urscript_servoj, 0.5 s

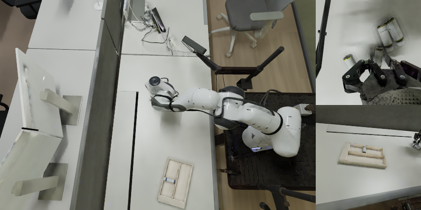R joints -16 65 -12 -71 16 134 -23, 673 -305 23, -1 0 -100, 15 99 0, 44. Camera 649 151 1325, 0 -30 -95, -100 -1 0
servoj([-0.2723, 1.1431, -0.2039, -1.2325, 0.2841, 2.3401, -0.4093])
rq_move(129)

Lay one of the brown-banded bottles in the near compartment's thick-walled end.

servoj([-0.2795, 1.1578, -0.1977, -1.2158, 0.2859, 2.3486, -0.4129])
rq_move(130)
